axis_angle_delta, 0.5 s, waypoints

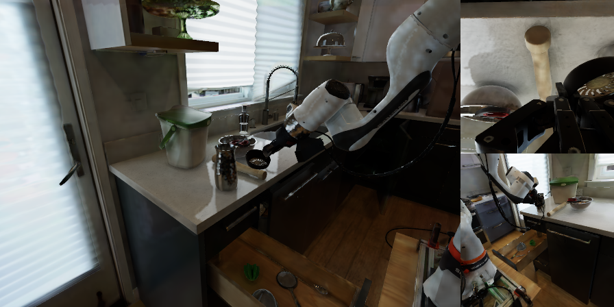R 583 2 121, 66 -9 -75, 8 100 -5, 8. Camera 170 666 428, 62 -70 -36, -75 -66 1

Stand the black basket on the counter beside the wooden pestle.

position: 0.7 -7.9 1.5; rotation: -0.43 0.86 -0.28 6.6; gripper: 0.0
